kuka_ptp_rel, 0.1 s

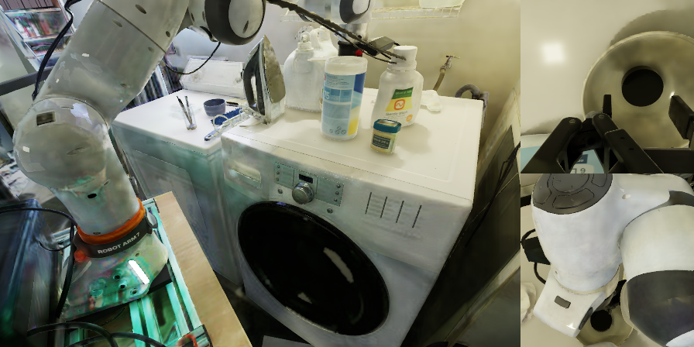R joints 1 46 14 -58 -6 105 -99, 755 128 70, -1 5 -100, -94 -33 0, 58. Camera 90 -485 361, 38 73 -56, 86 -50 -8

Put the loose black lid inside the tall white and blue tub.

PTP_REL {A1 -0.07, A2 0.01, A3 0.04, A4 0.00, A5 0.09, A6 -0.03, A7 -0.07}
GRIP(57.7)
